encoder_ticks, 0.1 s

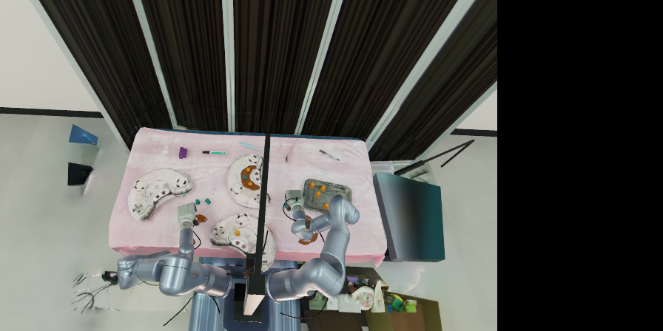R joints 65 -85 2 -103 -4 68 -46, 417 -183 58, -4 37 -93, 100 9 -1, 16, tips -18 97 114, -36 116 137, -40 79 98, -50 82 79, -68 78 74. L joints -5 -98 -28 -114 37 71 69, 330 267 58, 10 -32 -94, 96 29 1, 59, tips -9 82 127, 6 134 142, 15 78 86, 28 81 72, 46 79 68. Camera -146 24 1382, 51 0 -86, 4 -100 3
2782,1083,2075,878,2001,2827,1530,16,-18,97,114,-36,116,137,-40,79,98,-50,82,79,-68,78,74,1986,930,1730,756,2468,2853,2838,59,-9,82,127,6,134,142,15,78,86,28,81,72,46,79,68

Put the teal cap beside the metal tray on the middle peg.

2785,1089,2049,824,1923,2826,1519,8,-18,97,114,-36,116,137,-40,79,98,-51,82,79,-68,78,74,1986,930,1730,756,2468,2853,2838,58,-9,82,127,6,134,142,15,78,86,28,81,72,46,79,68
